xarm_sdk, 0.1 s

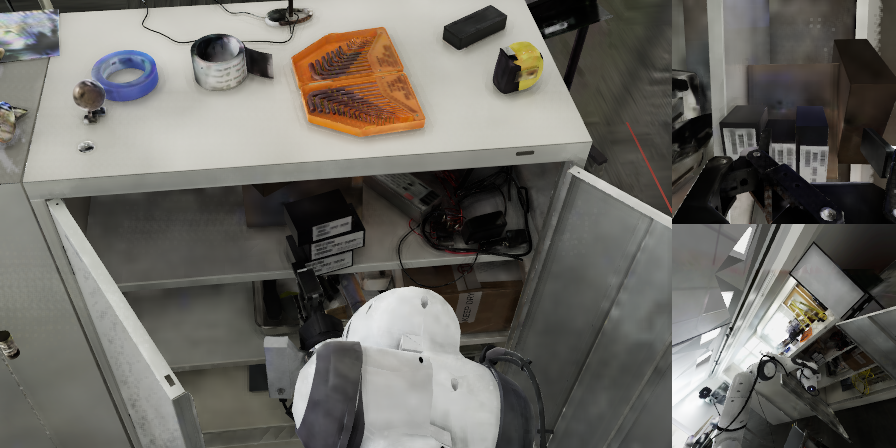R 714 334 -206, 78 62 -10, 10 4 99, 77. Camera -28 6 855, 63 22 -75, 34 -94 0
arm.set_servo_cartesian([713.7, 334.2, -205.8, 95.8, -1.5, 128.4])
arm.set_gripper_position(739)

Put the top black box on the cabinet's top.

arm.set_servo_cartesian([729.2, 326.6, -209.0, 94.5, -0.3, 125.3])
arm.set_gripper_position(744)
